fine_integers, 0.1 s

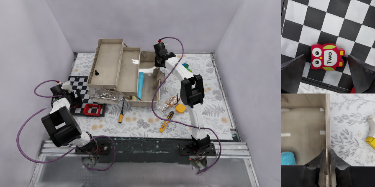R 554 -102 111, 70 1 -72, -5 -100 -6, 10. L 281 463 45, 59 18 -78, 29 -96 0, 83. Camera -190 -3 947, 52 3 -86, 1 -100 -2
55368,-10192,11052,-28740,1010,-11678,981,28138,46286,4499,-28472,-4164,-9921,8344

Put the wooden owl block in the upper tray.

54924,-13748,9794,-29912,1907,-11451,0,28148,46307,4520,-28466,-4168,-9927,8374
